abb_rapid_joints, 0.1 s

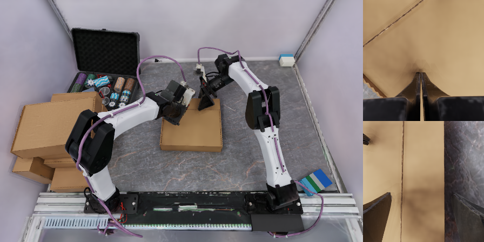R joints 16 151 136 -74 -58 -57, 431 -42 65, -24 82 -52, 89 -3 -45, 83. L joints -37 104 73 -30 0 -1, 329 55 78, 38 -29 -88, -59 -81 2, 0. Camera -110 12 852, 49 3 -87, 1 -100 -3
T_ROB_R: MoveAbsJ [16.2,151.0,136.5,-74.2,-58.4,-57.0], vmax, fine, tool0;
T_ROB_R: g_MoveTo 83.2;
T_ROB_L: MoveAbsJ [-37.4,104.3,73.2,-29.7,-0.5,-1.3], vmax, fine, tool0;
T_ROB_L: g_MoveTo 0.0;

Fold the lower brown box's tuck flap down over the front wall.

T_ROB_R: MoveAbsJ [16.3,146.3,128.3,-69.5,-57.8,-55.7], vmax, fine, tool0;
T_ROB_R: g_MoveTo 84.4;
T_ROB_L: MoveAbsJ [-38.0,104.6,71.1,-27.7,-1.4,-1.5], vmax, fine, tool0;
